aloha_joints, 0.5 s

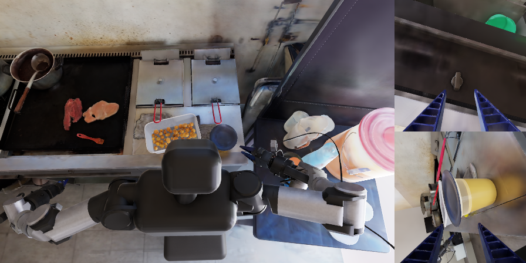R joints 101 -94 -48 -125 -25 -47 27, 228 -267 297, 60 70 -39, -26 -29 -92, 54. L joints 32 72 1 -41 156 60 -10, 121 688 128, 53 -7 -85, -21 95 -21, 45. Camera -39 -37 1279, 35 -1 -94, -3 -100 0
[0.558, 1.256, 0.022, -0.711, 2.722, 1.041, -0.175, 0.44, 1.764, -1.638, -0.833, -2.187, -0.441, -0.815, 0.466, 0.52]

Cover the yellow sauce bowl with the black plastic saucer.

[0.558, 1.256, 0.022, -0.711, 2.722, 1.041, -0.175, 0.44, 1.858, -1.482, -0.930, -2.121, -0.293, -0.997, 0.611, 1.00]
